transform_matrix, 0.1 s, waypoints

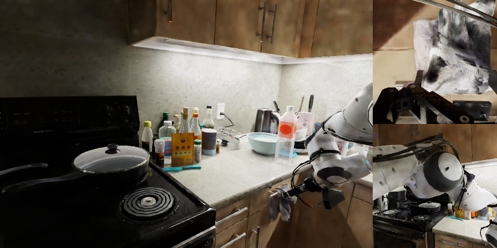R 624 -496 -86, 70 -8 -71, 10 99 -1, 88. Camera 275 438 409, 75 -63 -20, -63 -77 3
matrix: -0.705 0.104 0.702 0.624 0.067 0.995 -0.080 -0.496 -0.706 -0.009 -0.708 -0.086; gripper: 0.088

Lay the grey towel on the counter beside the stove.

matrix: -0.707 0.120 0.697 0.628 0.083 0.993 -0.087 -0.498 -0.702 -0.003 -0.712 -0.089; gripper: 0.045
